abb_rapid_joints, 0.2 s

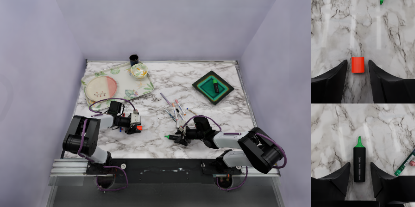R joints 35 77 11 26 -37 -27, 161 -75 19, 14 85 -51, 99 -17 0, 45. L joints -10 88 29 -8 57 64, 221 139 22, 5 -86 -50, -100 -6 0, 44. Camera -160 54 966, 50 -1 -87, 0 -100 1
T_ROB_R: MoveAbsJ [35.5,76.7,11.3,25.8,-37.3,-27.1], vmax, fine, tool0;
T_ROB_R: g_MoveTo 44.6;
T_ROB_L: MoveAbsJ [-10.4,87.9,28.8,-8.4,57.3,64.0], vmax, fine, tool0;
T_ROB_L: g_MoveTo 44.4;

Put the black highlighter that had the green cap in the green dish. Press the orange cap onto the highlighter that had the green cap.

T_ROB_R: MoveAbsJ [35.5,77.3,11.4,25.4,-37.2,-27.1], vmax, fine, tool0;
T_ROB_R: g_MoveTo 44.4;
T_ROB_L: MoveAbsJ [-10.2,89.1,28.9,-7.8,57.1,63.7], vmax, fine, tool0;
T_ROB_L: g_MoveTo 44.2;
